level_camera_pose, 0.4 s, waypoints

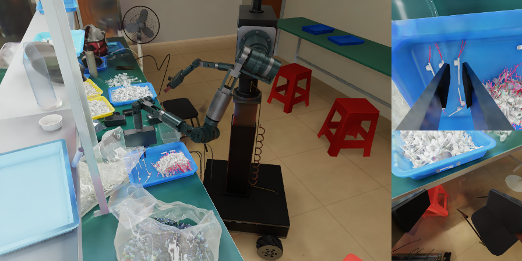R -208 902 1868, -73 68 11, 15 0 99, 80. L -271 911 1109, -1 100 0, 95 1 32, 16. Base. Camera 954, 0 56 83, 100 0 0
R448726717427568511515500599080 L432728527499600500595501532016 B500500500

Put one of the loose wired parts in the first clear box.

L432733527499600500595501532017
